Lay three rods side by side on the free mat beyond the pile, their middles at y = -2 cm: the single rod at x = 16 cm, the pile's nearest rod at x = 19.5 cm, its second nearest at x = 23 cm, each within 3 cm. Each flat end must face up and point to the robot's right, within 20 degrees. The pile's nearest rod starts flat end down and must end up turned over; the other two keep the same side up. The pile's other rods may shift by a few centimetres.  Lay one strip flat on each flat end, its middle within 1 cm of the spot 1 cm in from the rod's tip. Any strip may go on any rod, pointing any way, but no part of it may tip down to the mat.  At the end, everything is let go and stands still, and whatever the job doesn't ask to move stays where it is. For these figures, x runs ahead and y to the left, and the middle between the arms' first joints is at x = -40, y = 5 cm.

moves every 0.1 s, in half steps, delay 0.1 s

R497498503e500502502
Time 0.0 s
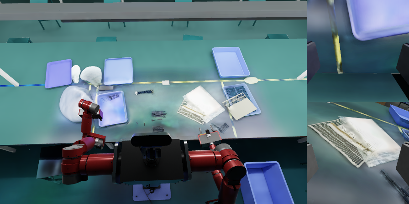C561 R599812363497537593595472514077e601778230 L383808380501600503600499502078e381787333

R491490514506498501500e498510508
R480480526514494501500e495518515
R469472538518492502500e490528524
R454464549522488503500e488536534
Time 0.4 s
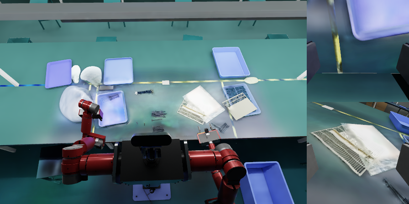C561 R596809367494531595595472515077e600781232 L383808380501600503600499502078e381787333

R438456556526484502500e486542544
R425454559526480502500e484546552
R411452560526474504500e484548562
R393450558528468504500e482550572
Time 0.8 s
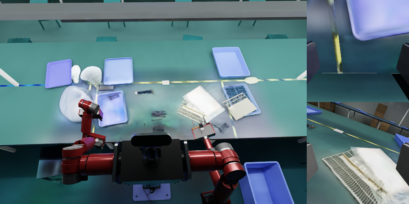C561 R581800378480513597593471523077e597790242 L383808380501600503600499502078e381787333

R381456553526464502500e476548579
R365462545522458501500e476546589
R356474539517454498500e476542597
R353486532510452494500e475536603
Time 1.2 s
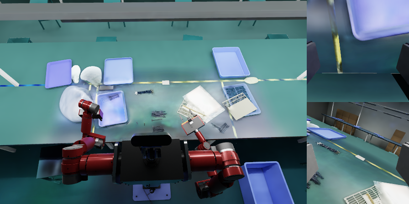C561 R553792388452497587583466545077e593799259 L383808380501600503600499502078e381787333

R353500524504450491500e473528609
R356514519497450485500e472520613
R366528513492452482500e472510615
R381540508487454477500e472502613
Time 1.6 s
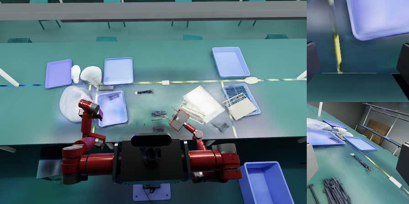C561 R521795391422503563557461572077e587805281 L383808380501600503600499502078e381787333

R399552504480458471500e472492613
R423558505477464466500e475484611
R445560506474470461500e476476607
R467558509473476457500e475468601
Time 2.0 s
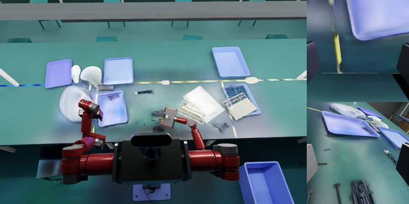C561 R501809390411532534523466591078e582803304 L383808380501600503600499502078e381787333

R487552511473484457500e474462595
R505548513473490455500e477460585
R519538515477494456500e478456577
R531526517479500458500e481456567
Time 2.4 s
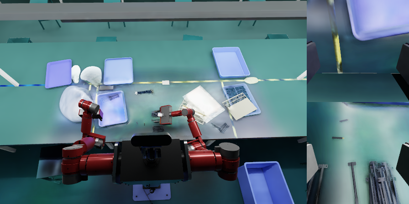C561 R500822391425565513503484599078e577795322 L383808380501600503600499502078e381787333

R539518517480504461500e484458560
R539508517486506464500e487460550
R537502517489506469500e487466540
R532498513491506475500e489470530
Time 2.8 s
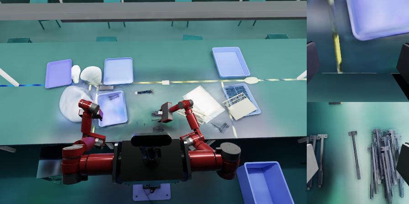C561 R509827394448585504503497600078e574787334 L383808380501600503600499502078e381787333

R523496509494506482500e493480521
R513498505498504489500e497488512
R505498503e499496504
hold
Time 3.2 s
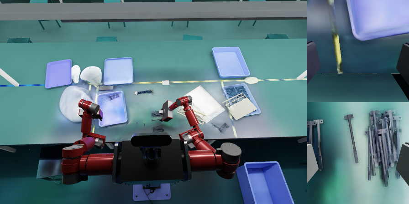C561 R513827395458591503506500600078e572783338 L383808380501600503600499502078e381787333

hold
hold
hold
R500510498500494510460
R500522498499486520460
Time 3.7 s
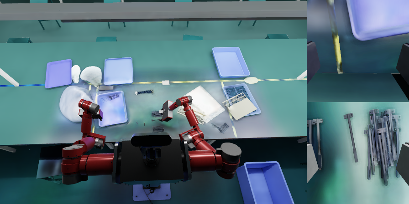C561 R513827395456590503505500600070e573784338 L383808380501600503600499502078e381787333

R503544495497480532467
R504556493497474540486e553514502
R505548495497486524494e542506505
R512536501497498505500
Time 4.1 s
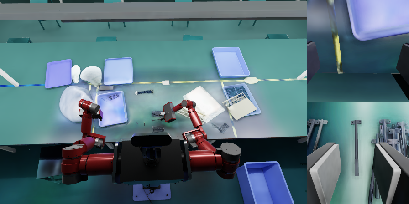C561 R512835395437577494490500599031e579787337 L383808380501600503600499502078e381787333

R502514498
R500504498
hold
hold
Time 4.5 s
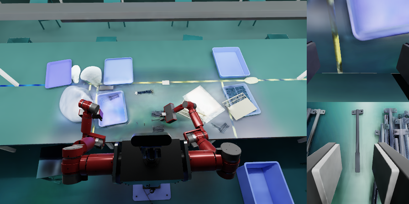C561 R513838394436576493489500599030e581787337 L383808380501600503600499502078e381787333

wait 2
R493510503500500500495
R485518503500498500495
R488516499500498500493
R494512499500500500493
R498508500500500500493
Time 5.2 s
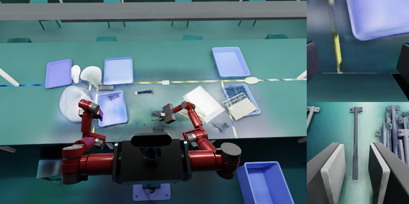C561 R511841395436576492489500599021e580786338 L383808380501600503600499502078e381787333

R500504498500500500494
hold
R500502498
R500502498500500500495
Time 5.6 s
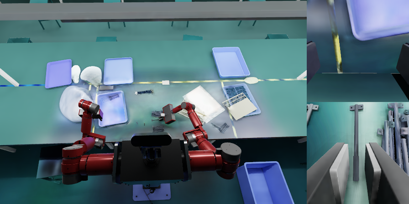C561 R511842394436576493489500599015e580786338 L383808380501600503600499502078e381787333

R500502500500500500495
R502502500500500500495
R502500500500500500495
R500500500500500500495
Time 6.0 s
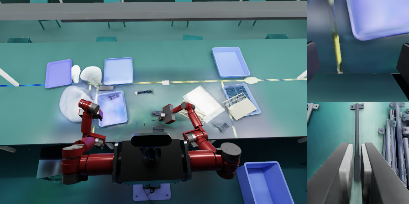C561 R511842394436576492489500599006e580786337 L383808380501600503600499502078e381787333

R500500500500500500495
hold
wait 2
R500500500500500500507
hold
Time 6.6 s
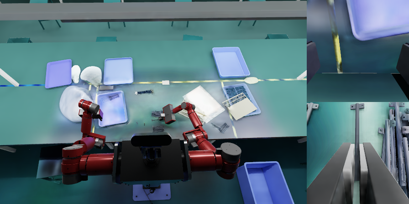C561 R511842394436576493489500599004e580786337 L383808380501600503600499502078e381787333

hold
hold
R500484500
R500466500
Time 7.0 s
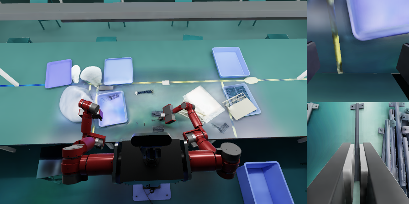C561 R511842394436576492489500599004e580786338 L383808380501600503600499502078e381787333

R501462523502506498500
R502464544504514499500
R507480577506526499500
R511498607506534499500
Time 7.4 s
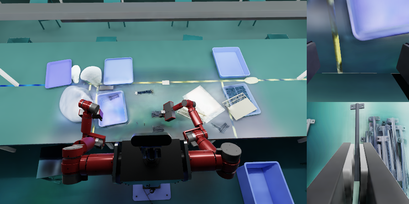C561 R511835401436577499497499600004e580784340 L383808380501600503600499502078e381787333

R511506597504530501500
R509508580504524501500
R504522556502514500500
R500530535
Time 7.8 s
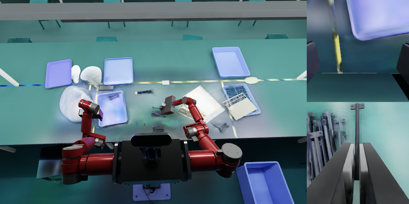C561 R513837420437576515517495598004e581777347 L383808380501600503600499502078e381787333

R500522518
R500510508
R500504502
hold
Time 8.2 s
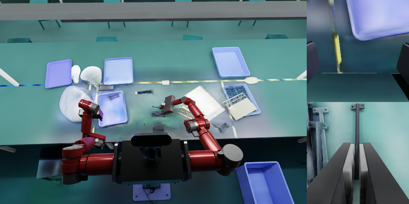C561 R513842423437576515518495598004e581769353 L383808380501600503600499502078e381787333

hold
hold
R500500500500500500514
R500500500500500500512
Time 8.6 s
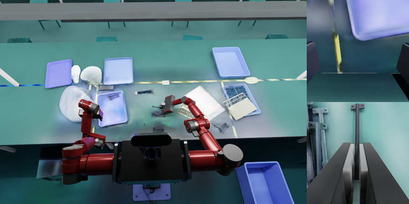C561 R513842423437576515518495598008e581769353 L383808380501600503600499502078e381787333

hold
hold
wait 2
R504488499500500500506
R506476499500500500506
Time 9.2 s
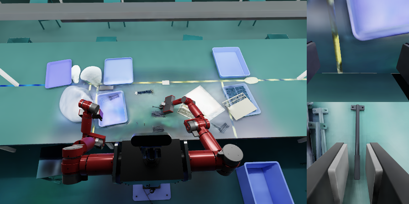C561 R513841423437576515518495598018e581770352 L383808380501600503600499502078e381787333

R513480497
R519482496
R513492499
R504500501
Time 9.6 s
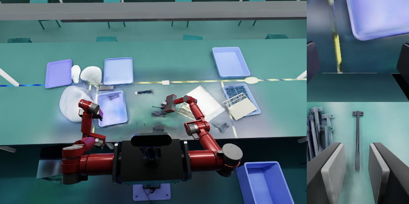C561 R516837423437576515518495598022e582774349 L383808380501600503600499502078e381787333

hold
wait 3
R505498485500496500507
R509496469498492500507
R518498438496484499500
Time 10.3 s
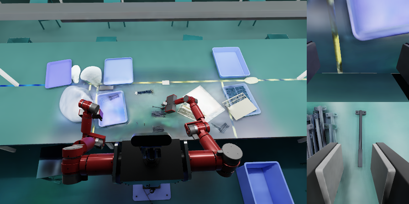C561 R517836421437576514516495599028e583776348 L383808380501600503600499502078e381787333

R524496413494478501500
R522504421494480501500
R518506438496484501500
R511512468498492500500
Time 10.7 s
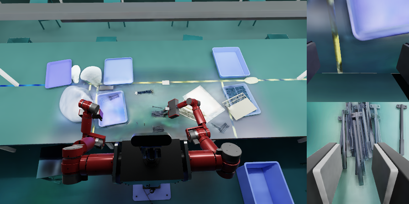C561 R521836405435576501501499600029e585784341 L383808380501600503600499502078e381787333

R504522491
R500514498
R500504498
hold
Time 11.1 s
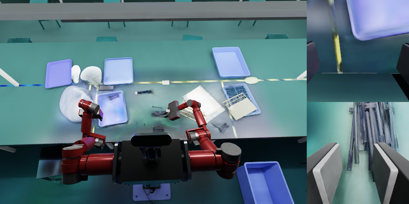C561 R522838403436577500499500600029e586786339 L383808380501600503600499502078e381787333

hold
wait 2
R498504502512498501476
R495506503526496502476
R496510501527496500491
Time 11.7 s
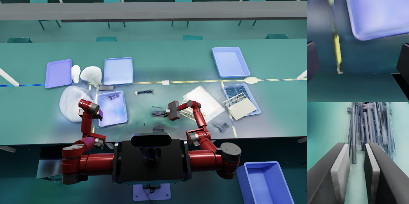C561 R522838403435576504498493600009e586788337 L383808380501600503600499502078e381787333

R496510499525496499500
R497512497512496501500
R499516496
R500508500
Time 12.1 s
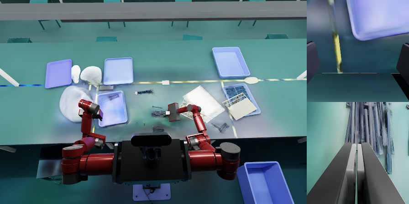C561 R521841403435575513496480598001e586792331 L383808380501600503600499502078e381787333

R500504500
R498502500494500501509e511492513
R498502498486500499509e511482525
R504504499480500498500
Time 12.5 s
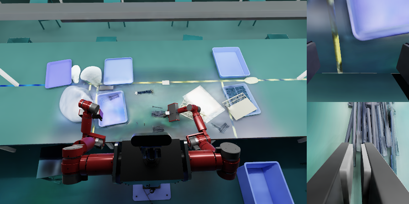C561 R521842403435575510496484599008e587791332 L383808380501600503600499502078e381787333

R500500498478500499500
R500500498482502500500
R500500498484502498500
R500500498490500498500
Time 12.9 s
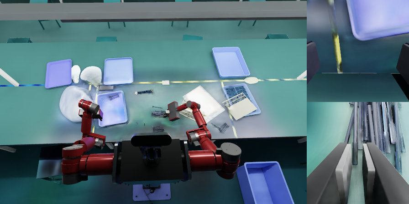C561 R521842403435576500496497600010e587786339 L383808380501600503600499502078e381787333

hold
hold
hold
hold
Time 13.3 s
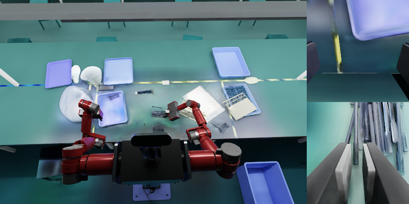C561 R521842403435576497496500600010e587784341 L383808380501600503600499502078e381787333

hold
R497502497
R493502496
R488502497
R486502497
R500500500
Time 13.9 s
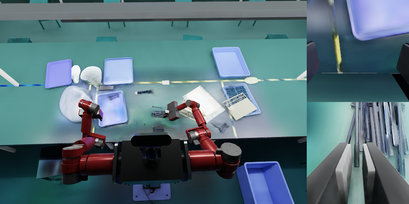C561 R520842402436577497496500600010e586784341 L383808380501600503600499502078e381787333

R500500500
hold
hold
hold
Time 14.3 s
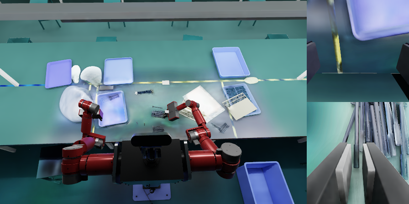C561 R520842402436577497496501600010e586784341 L383808380501600503600499502078e381787333

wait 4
R496498499502502500495
R492498498502502500495
R490500498500502500495
R488500499
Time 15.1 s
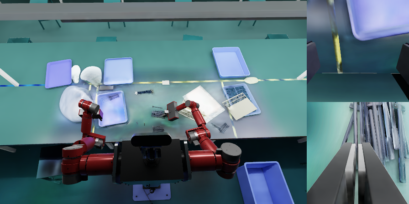C561 R519842402436576498497499600001e585785340 L383808380501600503600499502078e381787333

R492502498
R496504499
hold
R498502498500500500507
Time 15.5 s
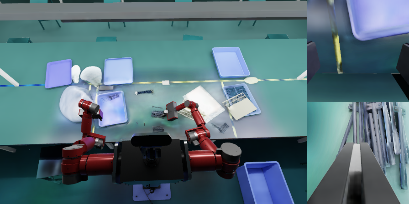C561 R518842402436576499497500600000e585784340 L383808380501600503600499502078e381787333

hold
hold
hold
hold
R500498498500500500514
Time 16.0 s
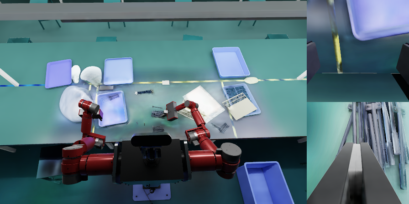C561 R518842402436576499498499600000e585785340 L383808380501600503600499502078e381787333

R500494498500500500514
R503492497498500500505
R507490497
R504496499
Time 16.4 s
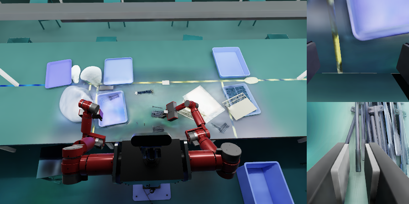C561 R518840402436577498497500600014e585785340 L383808380501600503600499502078e381787333

hold
hold
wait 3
R498502500500498500495
R496504501500498500495
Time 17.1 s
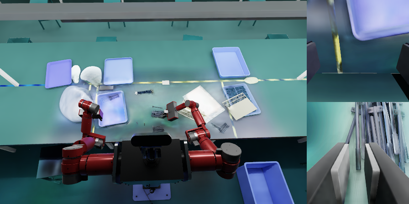C561 R518840401436577498497500600012e585785340 L383808380501600503600499502078e381787333

R493502503
R494504501500496500500
R496502501
hold
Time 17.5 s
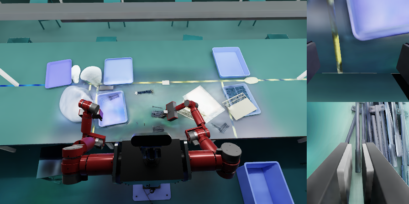C561 R517841402436577497496500600009e584784341 L383808380501600503600499502078e381787333

hold
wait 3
R500502500
hold
R500504500
